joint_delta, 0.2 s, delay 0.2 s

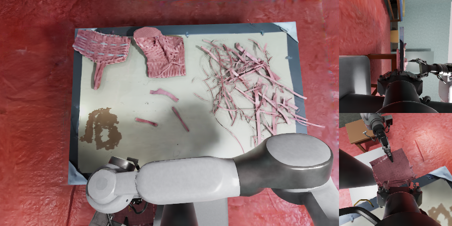R joints -19 87 -67 93 -26 -24 -76, 104 174 25, -30 12 -95, 37 93 0, 68. L joints 112 -83 -12 -52 -106 -9 85, 1 192 -24, 99 1 -12, 12 0 99, 4. Camera 300 1 698, 12 4 -99, 0 -100 -5

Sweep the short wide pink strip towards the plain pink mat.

R599482507455551593499495 L500500500500500500500496
